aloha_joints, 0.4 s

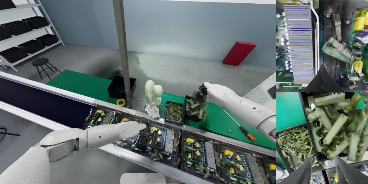R joints -48 -53 64 70 -132 -37 -59, 661 -451 214, 17 -10 -98, -53 -85 0, 40. L joints 43 33 -90 -91 109 32 -56, 445 30 68, 16 -5 -99, -30 -95 0, 0. Torso joints -92. Base. Camera 159 58 914, 66 0 -75, 0 -100 0
[0.752, 0.570, -1.574, -1.586, 1.905, 0.554, -0.973, 0.00, -0.834, -0.923, 1.108, 1.215, -2.297, -0.643, -1.032, 0.44, -0.092, 0.000, 0.000, 0.000]

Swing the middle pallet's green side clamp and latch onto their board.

[0.746, 0.527, -1.605, -1.498, 1.875, 0.537, -0.919, 0.00, -0.872, -0.924, 1.180, 1.196, -2.333, -0.567, -1.033, 0.45, -0.092, 0.000, 0.000, 0.000]
